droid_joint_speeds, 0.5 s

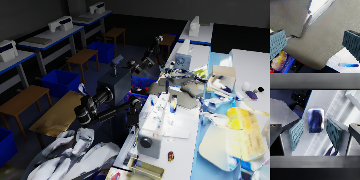R joints 17 35 -106 103 100 -70, 376 -276 21, 0 0 -100, 84 54 0, 39. L joints -56 -2 -109 77 -127 118, 343 496 202, 30 0 -95, 62 -76 20, 84. Torso joints 0. Base. Camera 943 -1360 1285, -37 74 -56, 89 45 0

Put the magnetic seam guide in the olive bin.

[-0.02, 0.01, 0.00, -0.02, -0.01, -0.03, 0.52, 0.00, 0.00, 0.00, 0.00, 0.00, 0.00, 0.00, 0.000, 0.000, 0.000, 0.000]
